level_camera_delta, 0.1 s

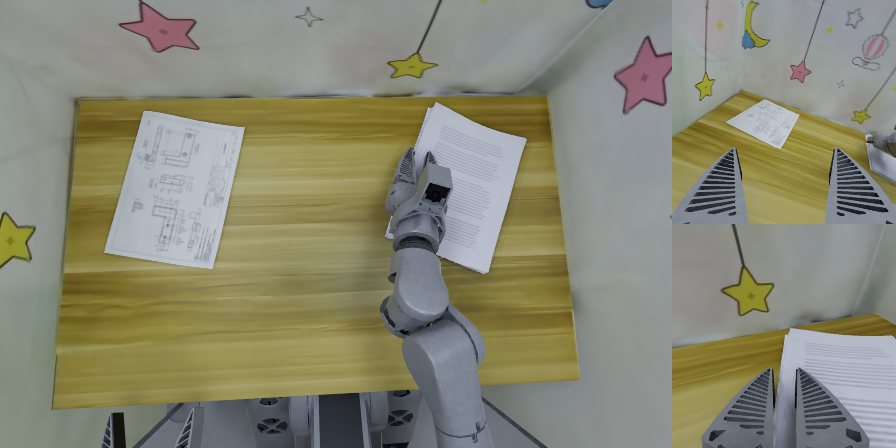R 196 607 229, 22 54 81, 97 0 -26, 29. L -218 463 -193, -4 37 93, 94 -31 16, 119. Base. Camera 637, 5 99 15, 100 -5 0

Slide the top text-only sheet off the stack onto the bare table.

R500502500500500500501 L500500500 B500500500
